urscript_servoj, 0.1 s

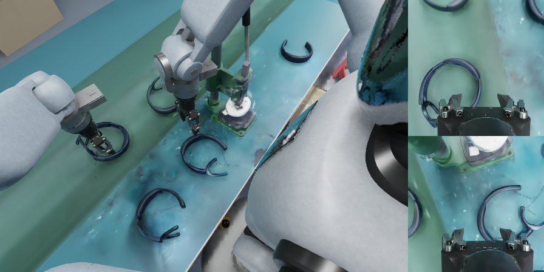R joints -113 -77 60 108 -72 36 10, 389 -95 109, 0 2 -100, -94 33 1, 70. L joints 133 63 -80 -79 -42 23 51, 563 119 109, 8 -12 -99, -97 21 -10, 70. Camera 104 196 753, 30 -39 -87, -80 -60 -1
servoj([-1.9792, -1.3472, 1.0447, 1.8912, -1.2575, 0.6270, 0.1832]) # right
rq_move(83) # right
servoj([2.3247, 1.1036, -1.4014, -1.3707, -0.7343, 0.3935, 0.8909]) # left
rq_move(82) # left

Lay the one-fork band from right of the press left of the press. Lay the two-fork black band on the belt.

halt
